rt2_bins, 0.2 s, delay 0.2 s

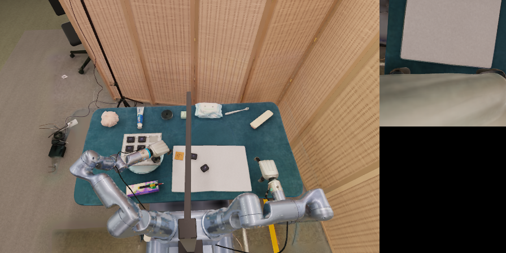R 287 -392 142, 23 38 -90, 95 9 29, 103, tips -24 69 138, -34 157 144, -32 80 87, -47 77 77, -62 78 66. L 390 143 138, -11 -9 -99, 54 -84 2, 56, tips 1 84 128, 17 133 144, 24 77 98, 36 78 78, 52 78 69. Camera -129 -8 1287, 53 -1 -85, -3 -100 -1

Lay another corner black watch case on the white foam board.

0 128 128 128 128 128 128 0 128 128 128 128 128 128 128 128 128 128 128 128 128 128 128 128 133 127 127 128 128 89 128 128 128 128 128 128 128 128 128 128 128 128 128 128 128
